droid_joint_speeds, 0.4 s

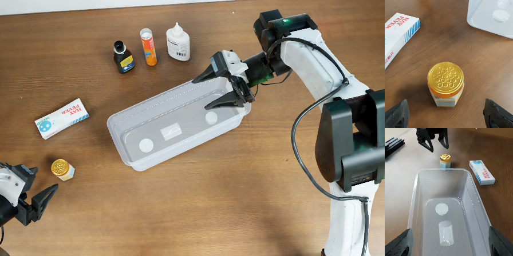R joints 11 127 105 -75 -69 -103, 382 -10 180, -22 91 -36, 96 27 10, 61. L joints 55 101 43 -42 59 102, 247 355 67, 66 -56 -50, -64 -77 0, 63. Camera 25 28 894, 37 -1 -93, -6 -100 -1

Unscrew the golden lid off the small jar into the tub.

[0.00, -0.01, -0.02, 0.03, -0.01, 0.01, 0.39, -0.44, 0.02, 0.02, 0.33, -0.25, -0.47, 0.39]
